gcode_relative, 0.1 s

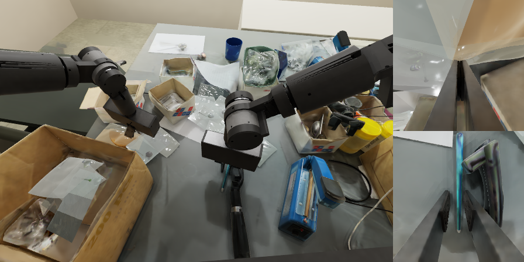R 407 -125 13, -2 -4 -100, -40 -92 5, 19. L 575 170 22, 26 4 -97, 44 88 16, 0. Base. Head -3 54. Camera 153 -8 585, 59 -4 -81, -7 -100 0

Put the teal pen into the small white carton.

T1 G91 G1 X-0.6 Y0.0 Z0.3 A0.0 B0.0 C0.0 S13.9
T2 G91 G1 X-1.9 Y-5.1 Z0.0
